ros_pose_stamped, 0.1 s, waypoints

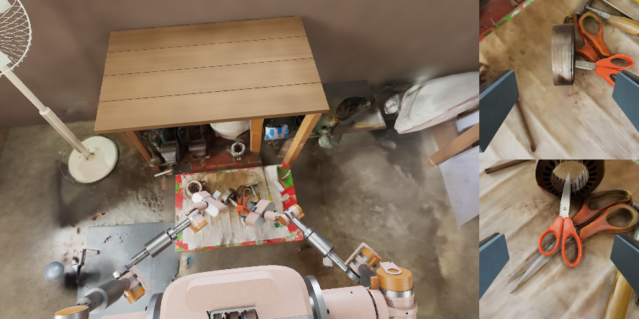R 486 -84 102, 46 47 -75, 72 -69 1, 78. L 540 46 148, 44 -39 -81, -68 -73 -2, 70. Camera 1 -23 1516, 48 -3 -88, -10 -99 -2
right_pose: {position: {x: 0.4857, y: -0.0842, z: 0.1017}, orientation: {x: -0.859, y: -0.369, z: -0.327, w: 0.136}}
right_gripper: {position: 0.0780}
left_pose: {position: {x: 0.5399, y: 0.0463, z: 0.1484}, orientation: {x: 0.885, y: -0.351, z: 0.288, w: 0.104}}
left_gripper: {position: 0.0705}

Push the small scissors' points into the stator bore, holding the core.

finished: true
